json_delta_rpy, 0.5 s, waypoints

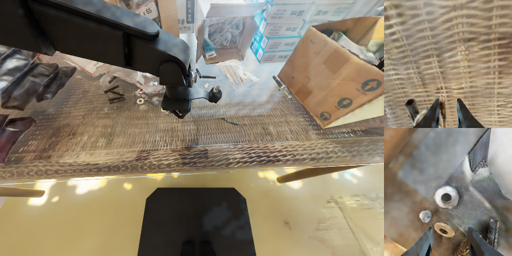R 499 -441 132, 10 14 -98, 81 -58 0, 35. L 457 59 12, 0 0 -100, -99 12 -1, 17. Base. Camera 219 26 332, 50 0 -86, 0 -100 0

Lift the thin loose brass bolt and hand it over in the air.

{"right": {"position": {"x": -0.1, "y": 0.0, "z": -0.1}, "rotation": {"roll": 0.0, "pitch": 0.1, "yaw": 0.0}}, "left": {"position": {"x": -1.1, "y": 0.6, "z": 2.2}, "rotation": {"roll": -0.2, "pitch": 0.2, "yaw": -0.5}, "grip": 0.00}}
